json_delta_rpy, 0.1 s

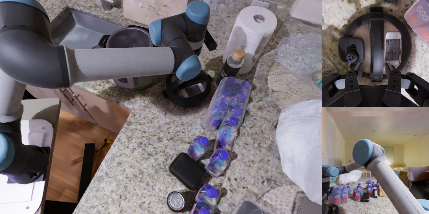R 673 341 159, 1 2 -100, 31 -95 -2, 44. Camera 516 -208 878, 3 45 -89, 100 -7 0

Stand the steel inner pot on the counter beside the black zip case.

{"arm": {"position": {"x": -33.0, "y": 2.8, "z": 24.5}, "rotation": {"roll": -5.1, "pitch": -1.0, "yaw": -1.1}}}
